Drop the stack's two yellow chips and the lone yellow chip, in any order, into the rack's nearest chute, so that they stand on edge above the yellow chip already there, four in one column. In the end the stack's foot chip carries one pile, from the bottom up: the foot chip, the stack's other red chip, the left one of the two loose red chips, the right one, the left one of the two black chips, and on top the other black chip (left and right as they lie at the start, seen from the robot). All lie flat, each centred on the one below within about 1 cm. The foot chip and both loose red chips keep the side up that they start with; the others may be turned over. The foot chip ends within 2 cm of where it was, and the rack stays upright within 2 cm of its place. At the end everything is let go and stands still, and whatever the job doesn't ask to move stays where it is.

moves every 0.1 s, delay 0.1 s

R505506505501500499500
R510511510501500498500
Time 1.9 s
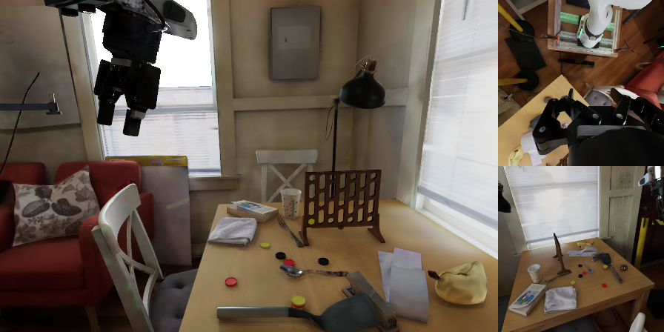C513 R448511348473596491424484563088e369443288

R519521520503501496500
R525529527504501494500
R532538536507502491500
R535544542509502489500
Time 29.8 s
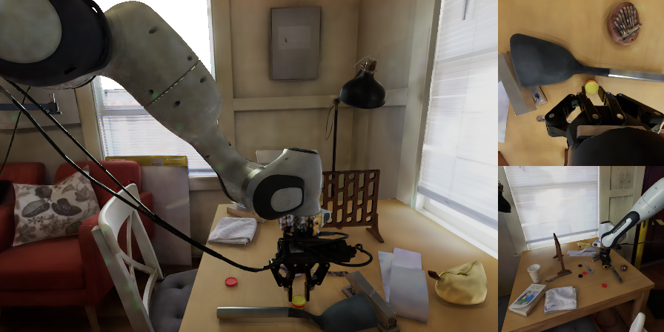C513 R527611378500600500400500497031e440480330

R499499500500500500492
R499499500500500500492
R499499500500500500492
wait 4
R499490501
R499481501
R500466503
R500453504
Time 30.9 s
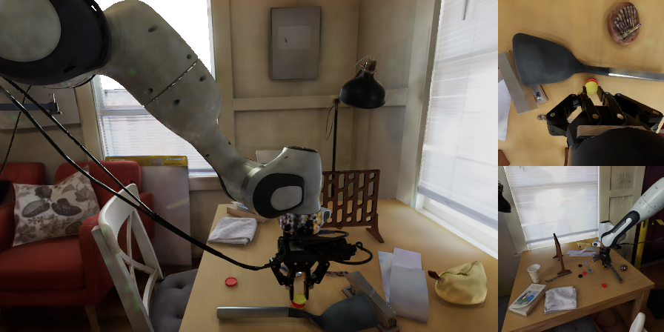C513 R528609378501600500400501496031e439478330

R500439510504500501490
R501430516508500501490
R502423527516501502490
R503421534523500503490
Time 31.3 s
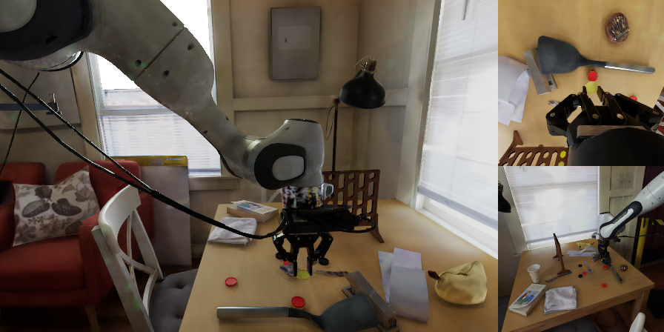C513 R530591383502600505400502496031e435472328

R506422541529500504490
R509425544532500503490
R512431549534500503490
R514435554535499503490
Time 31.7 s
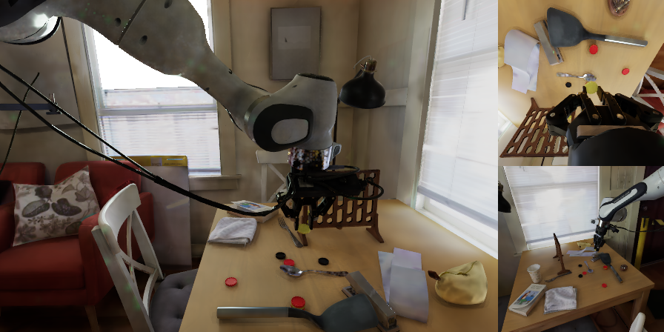C513 R533568396501594534400502497031e433467322

R516440560536499503490
R519442563536499502490
R524448567537499502490
R527453569538499502490
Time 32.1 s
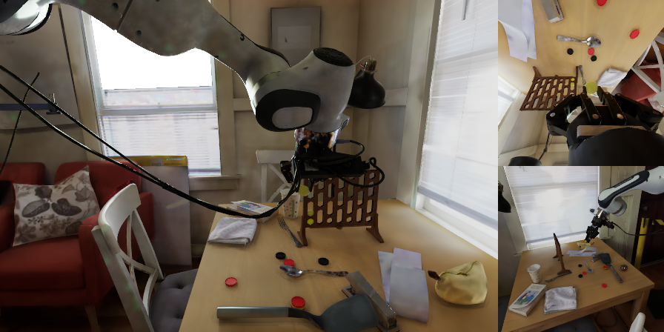C513 R536550414498578563400501496031e436469319

R531460568537500502490
R534465566536500502490
R535471562533501501490
R536475559531502501490
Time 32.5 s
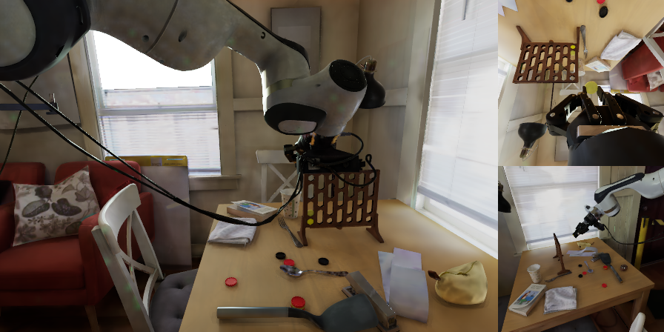C513 R539540434495554584400500493031e443479320

R536482553524503501490
R536489550518504501490
R533497544512504500490
R530503538509503501490
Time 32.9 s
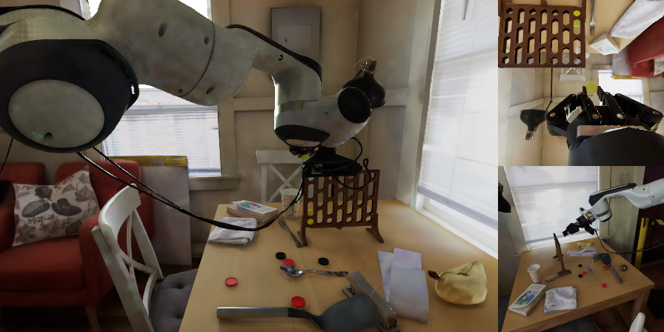C513 R544537450494539592400501493031e448493327

R526511525506503501490
R523517513503503502490
R520518502502503502490
R517515496501503503490
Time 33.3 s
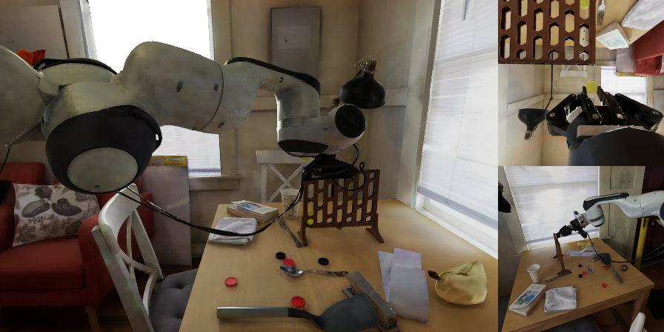C513 R547541459495535594400502494031e449505335

R515508493501502503490
R512503491500502502490
R511500491
R510500492500502502490
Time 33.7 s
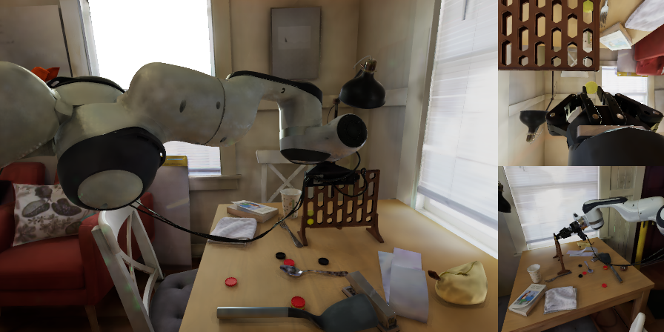C513 R548543460496534594400502495031e449510337

R509500492500502503490
R508501492500502503490
R507502492
R505502494
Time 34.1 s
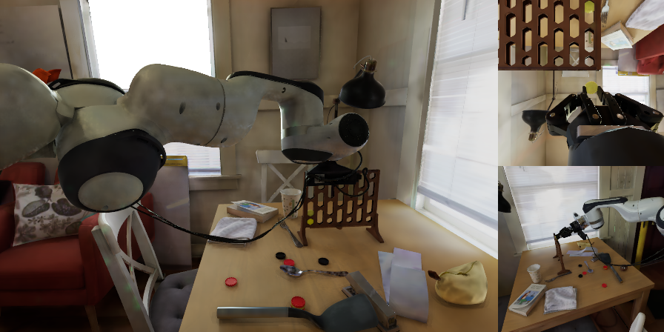C513 R550543458497534594400501496031e449511338

R503501496
R501500498
hold
hold
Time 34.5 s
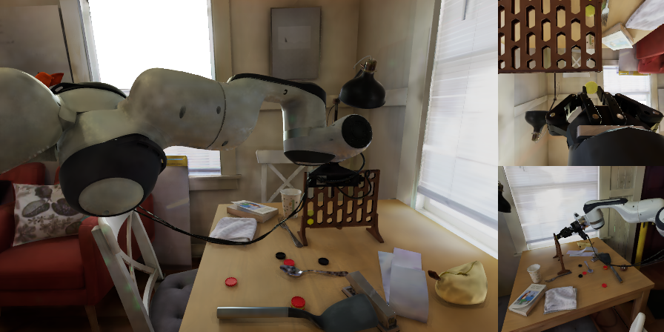C513 R551544458497534594400500497031e449512338

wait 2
R499505500
R499510500
R499514500
R499515500
R499513500
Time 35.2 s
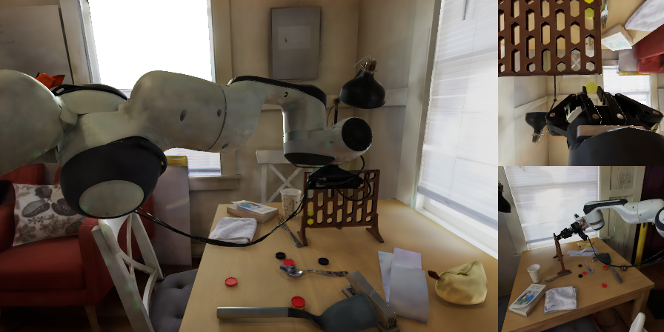C513 R551546457496535594400498497031e449513338

R500511500
R500507501
R501505502
R501504503501499497490
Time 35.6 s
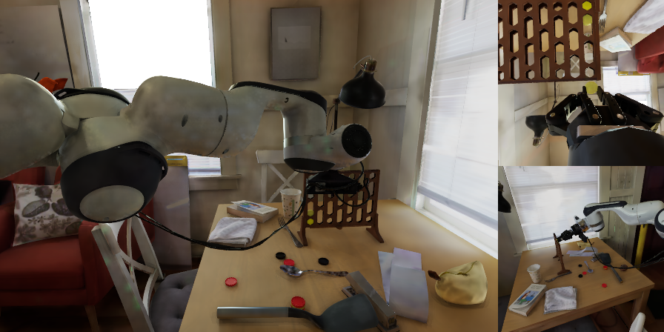C513 R550549457496535594400497497031e449514338

R501503504501499497490
R501502504502500497490
R501503505503500497490
R501503504505500497490
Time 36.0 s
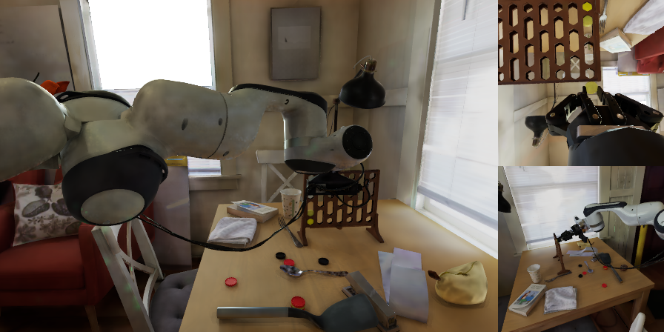C513 R550550457495535594400497496031e449516338

R501503503508500497490
R502503502510500498490
R503502500512501498490
R503500499513501498490e504505491
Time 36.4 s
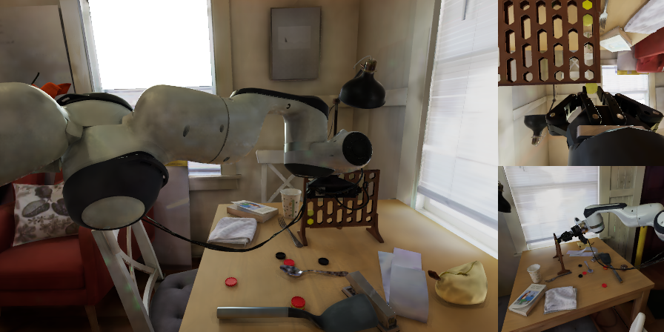C513 R550551458495530595400498495031e450517338

R502499500514501498490
R501499500514501498490
R500499500514501499490
R499498499513501499490
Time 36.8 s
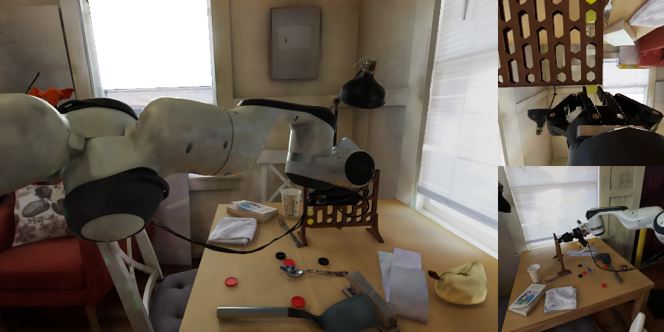C513 R551551457495520598400499496031e451520336

R498498499512501499490
R498497499512500498490
R497497500511500498490
R498497500509500498490
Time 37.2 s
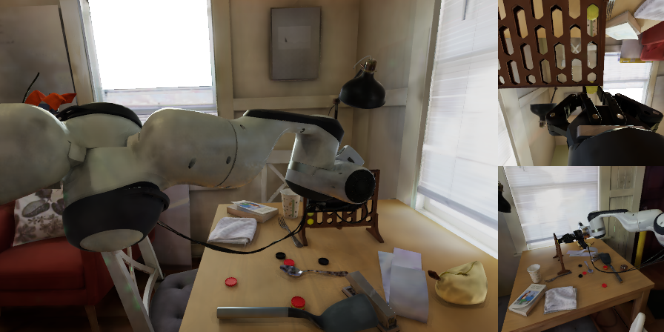C513 R551552457496511599400499496031e451522335

R499497501507501499490
R499497501505501499490
R499497501504501498490
R499497501504501498490
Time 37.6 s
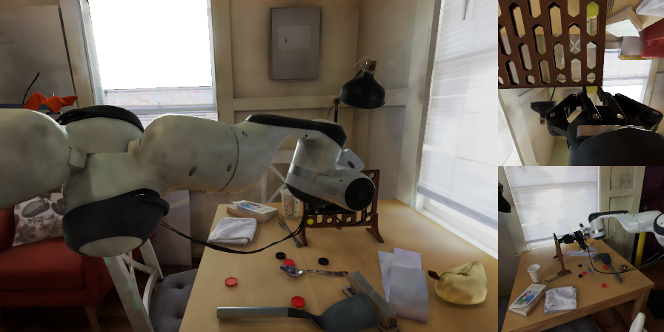C513 R551551457496508600400499496031e451523334

R499498500503500499490
hold
hold
R499500500500500500514
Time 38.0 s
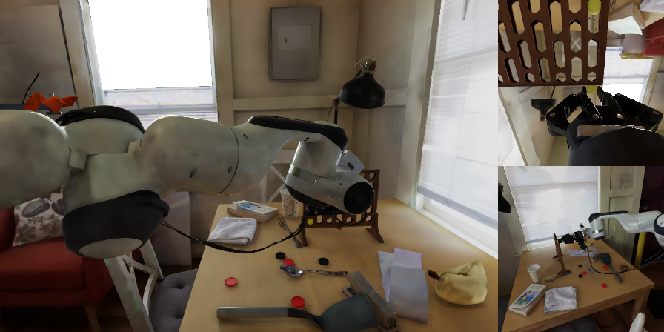C513 R551551457496505600400500496031e452523334

R499500500500500500514
R499500500499500500514
hold
hold
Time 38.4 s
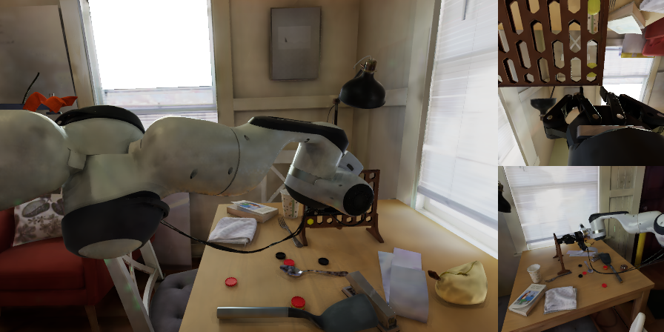C513 R551551457496504600400500496045e452523334

hold
hold
hold
hold
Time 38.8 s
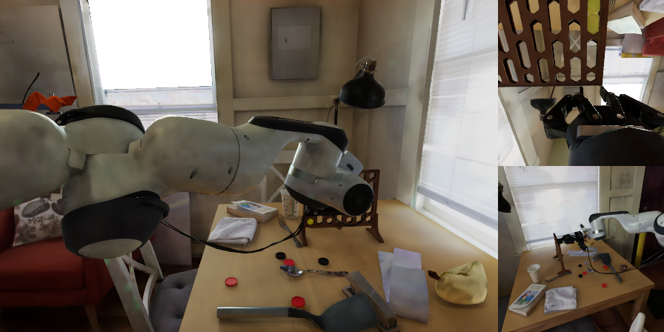C513 R551551457496505600400500496045e452523334

hold
hold
R499498492
R497495484
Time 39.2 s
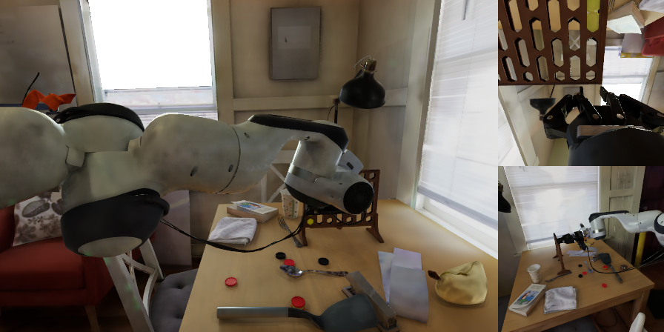C513 R550550457496505600400500496045e452521331

R493492469
R489490456498500500500
R482495442489499499500
R475500432480499499500
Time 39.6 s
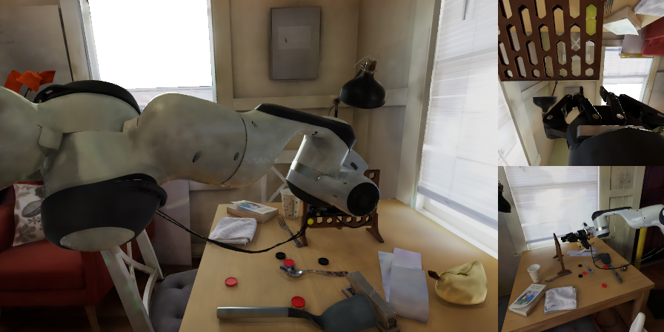C513 R551549446497507600400500497045e454511321

R469506429471499499500
R464513427464499499500
R462520430459499500500
R464521433458500500500
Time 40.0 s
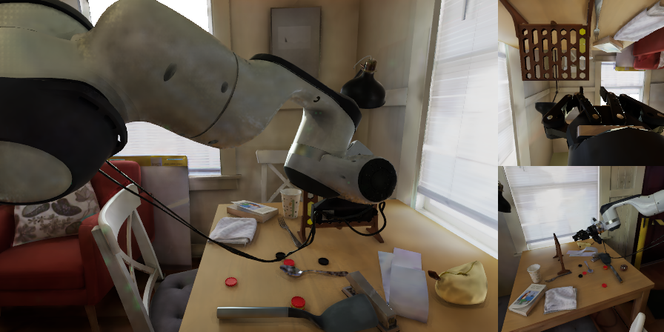C513 R546553424497533594400500496045e451491308

R466521439458500500500
R469520444459500500500
R472522451460500500500
R474522457461500499500
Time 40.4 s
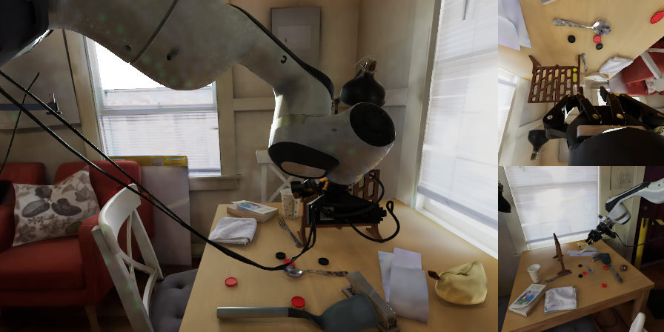C513 R538563402496567574400499496045e441474307

R476525464462500498500
R478527469462500498500
R481531474463500498500
R483535478463500497500
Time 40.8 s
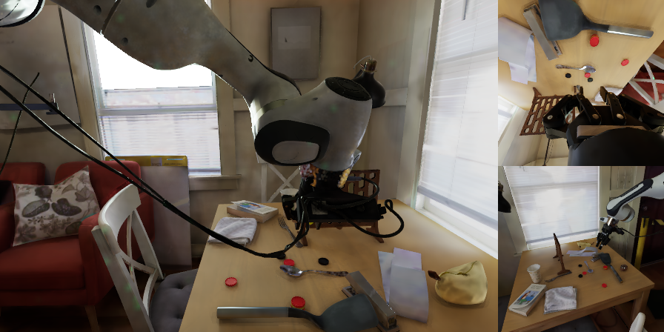C513 R532574385496590543400497497045e435467313

R486540484465499497500
R488544489467499497500
R492544498474499497500
R497545505480499498500
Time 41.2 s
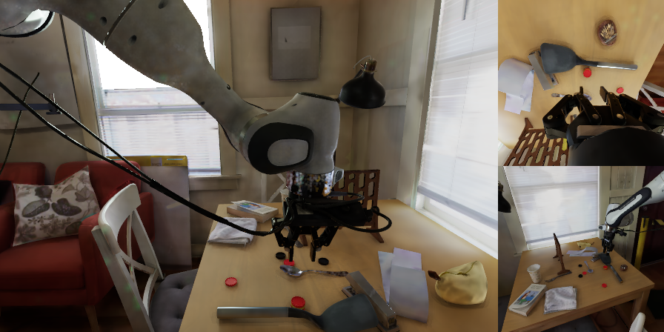C513 R526587374498599510400498498045e433467320

R502544512488498498500
R506542516493498498500
R510536520497498497500
R512531523498498496500
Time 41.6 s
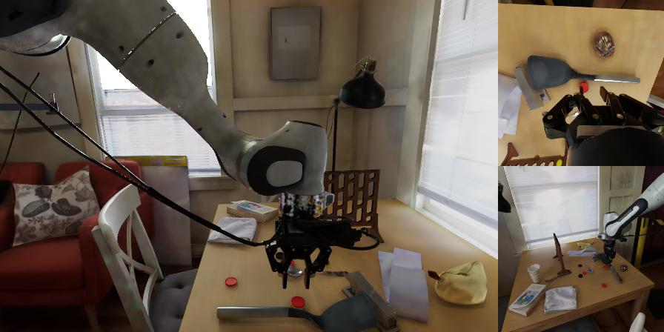C513 R524600370496600501400496498045e436471324

R513523526499498496500
R513517528499498496500
R513510529499498496500
R513505529499498495500
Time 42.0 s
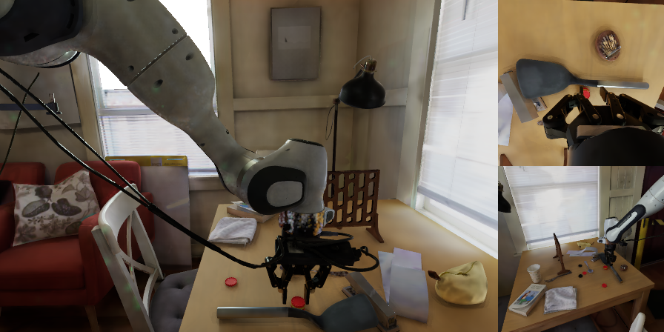C513 R523607369496600501400496499045e438474325

R514502529499498495500
R513501529499498496500
R512501529498498496500
R512501529498498496500
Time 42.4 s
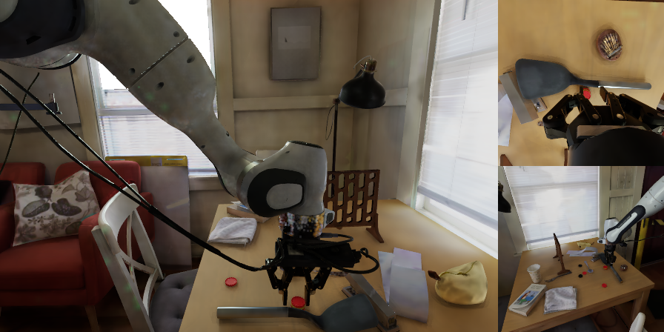C513 R524607369496600501400496498045e438475326

R512500527499498496500
R513499520500499497500
R513497510
R511496501
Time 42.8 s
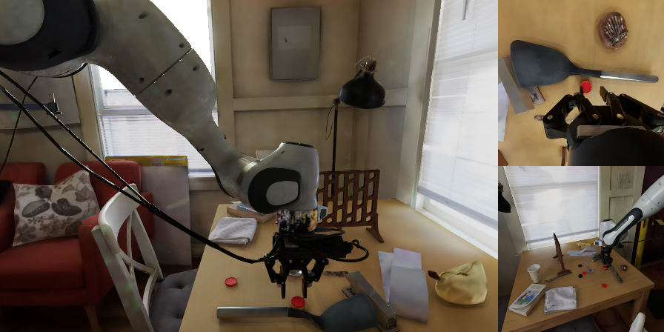C513 R525608377499600500400499497045e439477329

R507496497
R502497497
R498498499
R496499499
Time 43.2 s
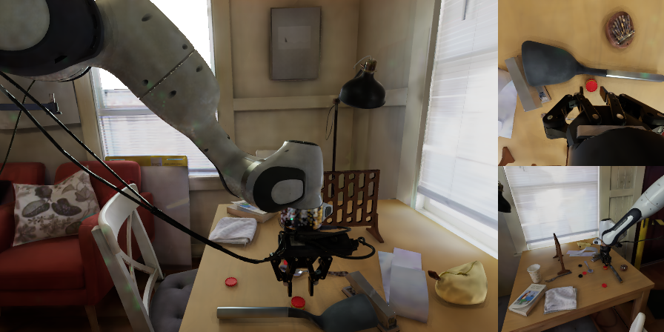C513 R528607376501600500400501497045e439478329

R496499499
R496499499
R496499499
R495499500
R495499500
R495499500
R496499499
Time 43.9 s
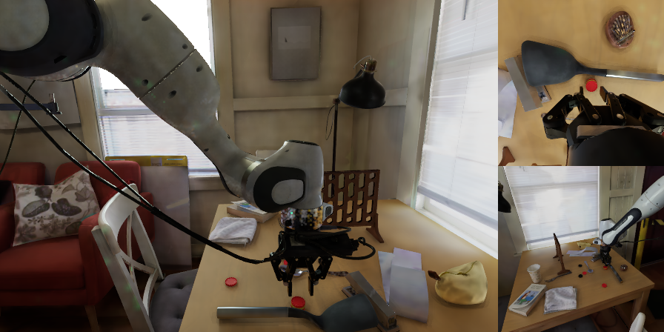C513 R527607377500600500400500498045e439478329

R497499498
R498499498
R498498499
R499498499
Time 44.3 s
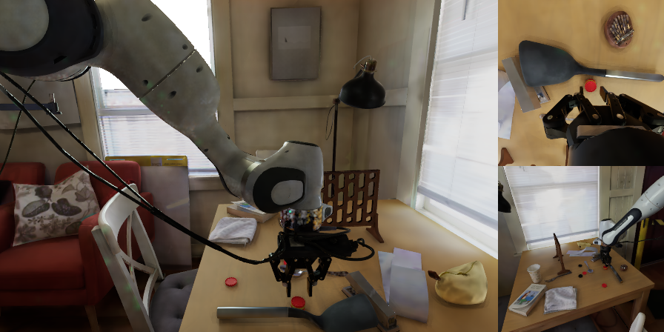C513 R527608376500600500400500498045e439478329

R499498500
R499498499
R499498499
R499498499
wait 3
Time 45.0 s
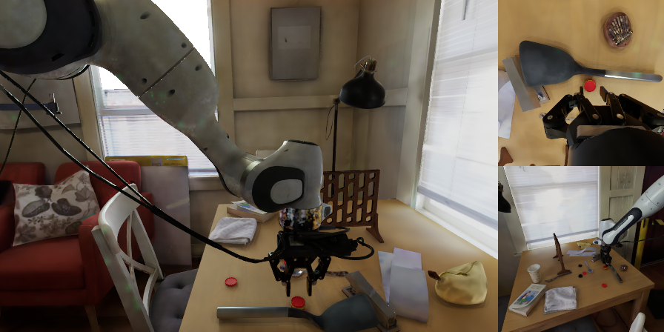C513 R527607376500600500400500497045e439477328

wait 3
R501505501
R501509501
R501513501
R502516501
R504517502
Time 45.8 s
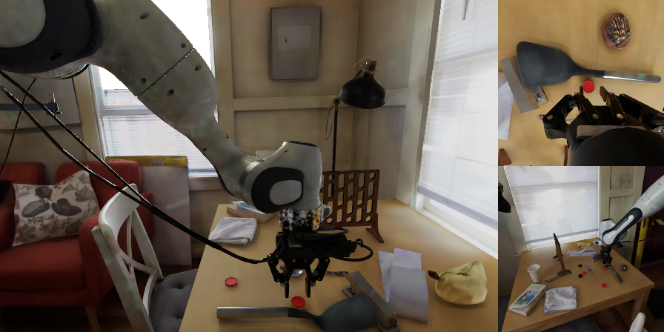C513 R525608376499600500400499497045e439477328

R505517503
R507515503
R508513504
R509510504
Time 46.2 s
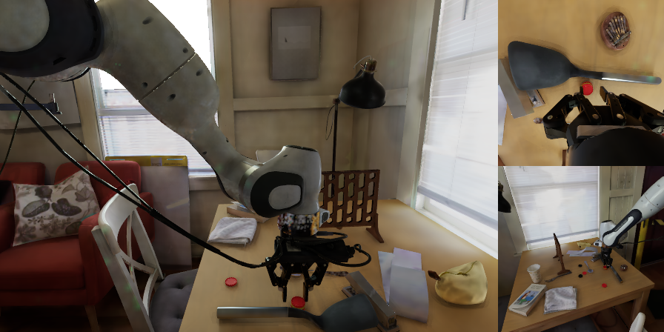C513 R524610375497600499400497497045e439478329

R510509504
R510509504
R510509504
R510508504
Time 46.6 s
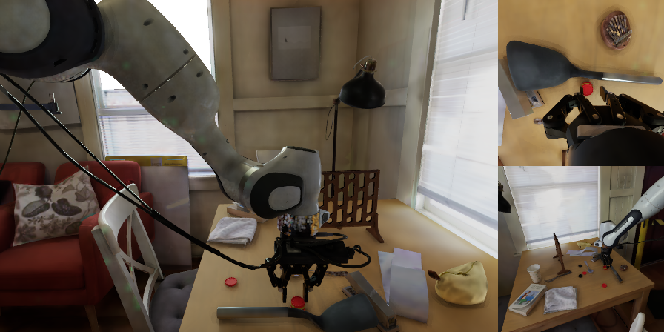C513 R525611375498600499400498497045e440479329

R508506503
R507504502
R505501502
R503499501
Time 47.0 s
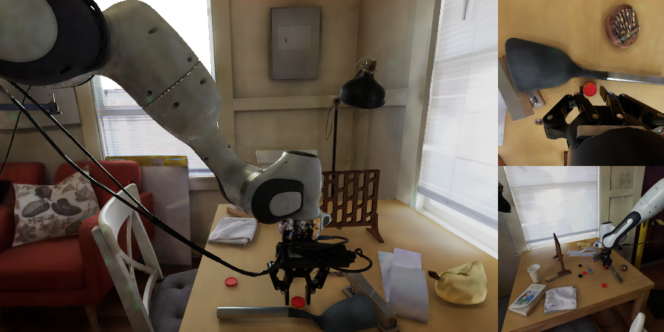C513 R526613376499600500400499497045e441480329

R501498501
hold
R498499500
R498500499
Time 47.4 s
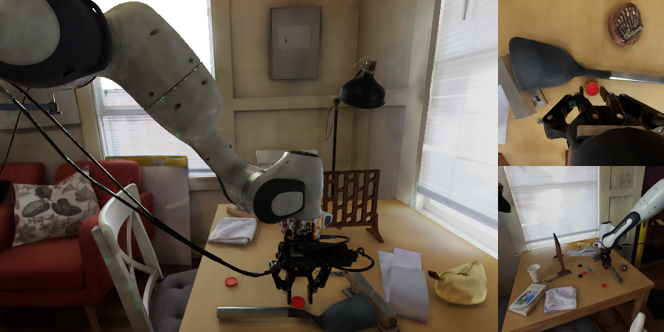C513 R527613376500600501400500497045e441481329

R498500499
R498500499
R498500499
R498500499
R498500499
R498500499500500501477
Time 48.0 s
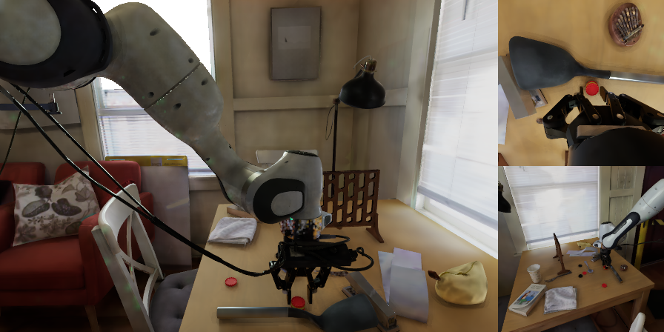C513 R527613376500600500400500497045e441481330

R498500499500500501477
R498500499500500501481
R498500499500500501491
R498500499500500501492
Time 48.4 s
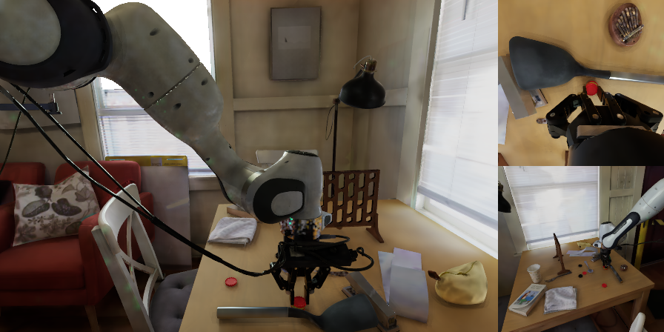C513 R527613376500600500400500497031e441481330

R498500499500500501492
R498500499
R498499499
R498499499
hold
R499491500
R499483501
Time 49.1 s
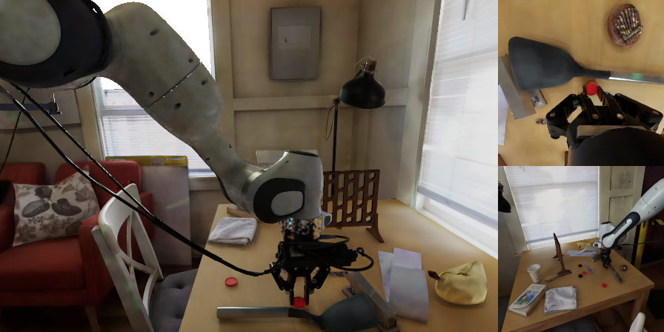C513 R527613376499600500400499497031e441480329

R501472508
R505463516
R507469527
R509479537
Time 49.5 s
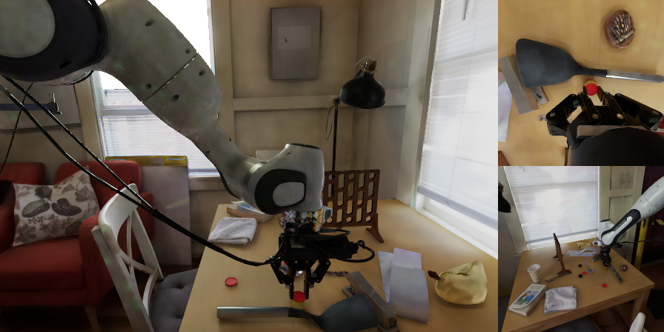C513 R527606378499600499400498496031e440479330

R508498536
R508513532
R508524523501503499490
R509528515501503499490
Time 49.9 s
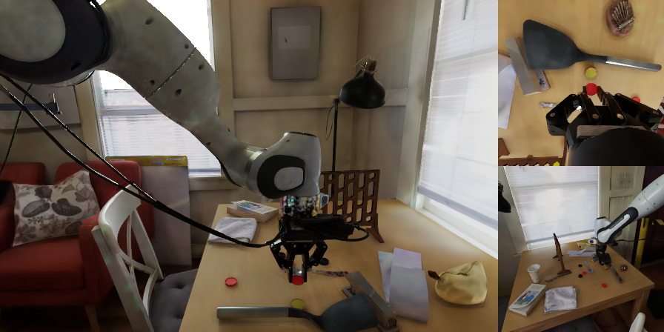C513 R527606386498600499400498494031e440481332

R510524511501503498490
R511518509501503497490
R512510509502503497490
R512505509502503496490
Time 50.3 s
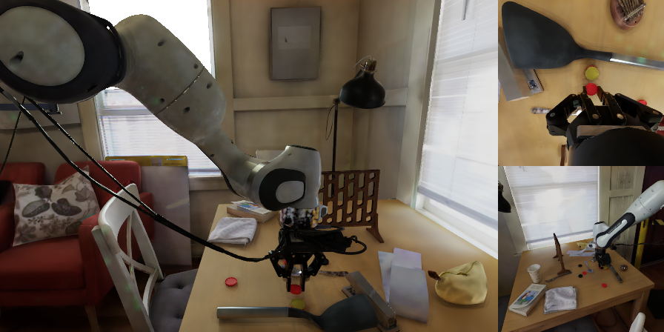C513 R526612386496600498400496494031e441485334

R512502509502503496490
R512501509502503496490
R511501509502503496490
R511501509502503496490
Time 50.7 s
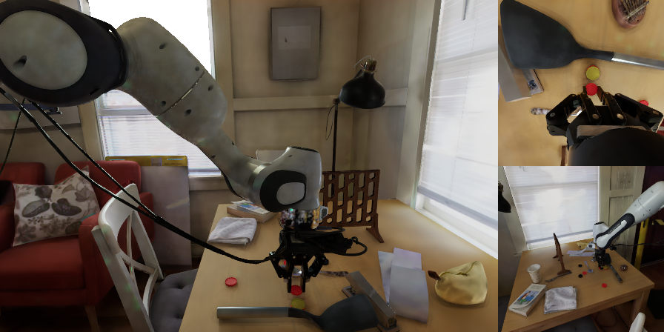C513 R527612386497600499400497494031e442485334

R509502508501503497490
R506502506501502498490
R503502503
R502501501
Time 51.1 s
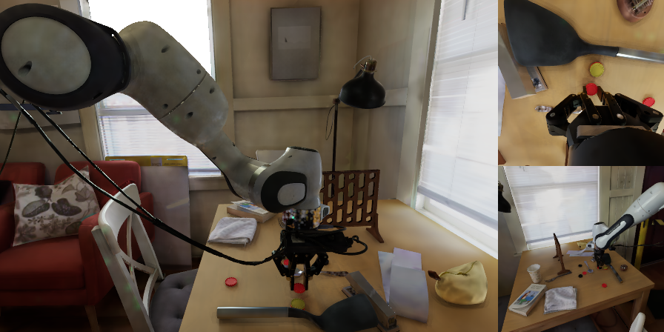C513 R529613388499600500400499496031e442486335

hold
hold
hold
hold
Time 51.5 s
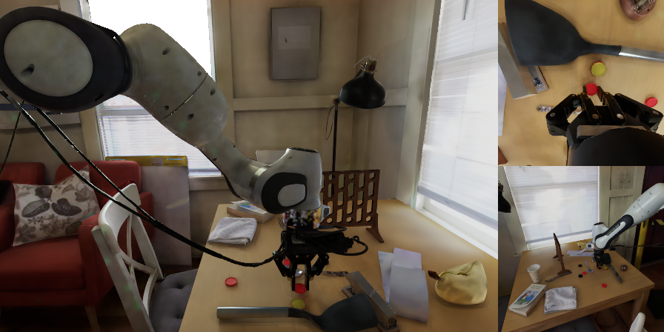C513 R530613388500600500400500497031e442487335

R498499500
R498499500
R498499499
R498499499
R498499499
R498502500
R498504500
R498506500
R498508501
R498507501
R499506501
R500504501
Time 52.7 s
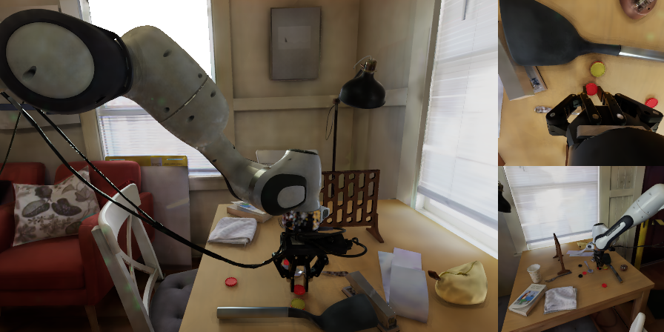C513 R529614388499600500400499496031e442487335

R501503501
R501503501
R501503501
R501503501
R501502501
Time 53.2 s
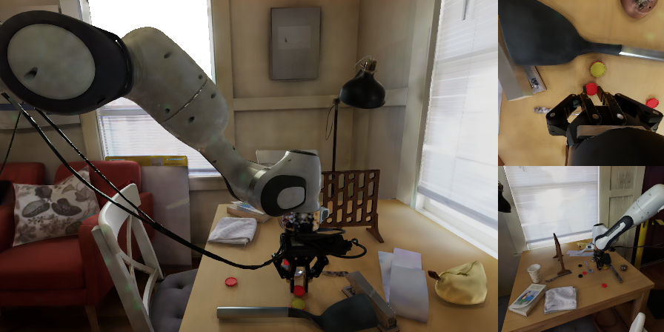C513 R529615389499600500400499496031e442488335

R501501500500500500514
R501500500500500500514
R501499500500500500514
R501499501500500500505
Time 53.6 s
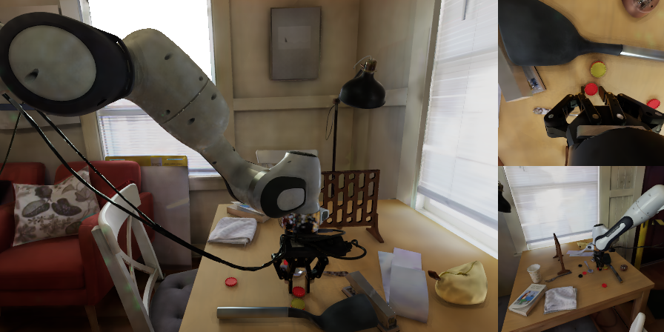C513 R529615388499600500400499496045e443488335

hold
hold
hold
hold
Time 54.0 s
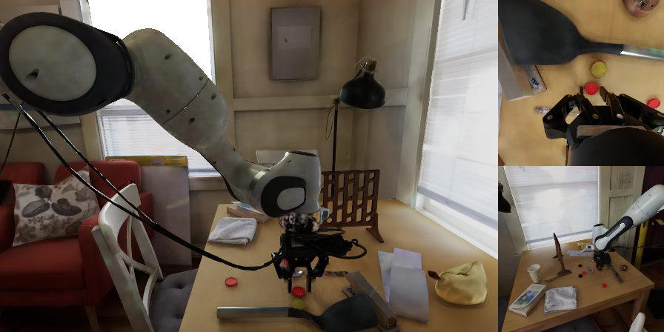C513 R530615389500600500400500496045e442488335

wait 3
R499492500
R499483499
R498469496
R495457492
R490455481
R484458470
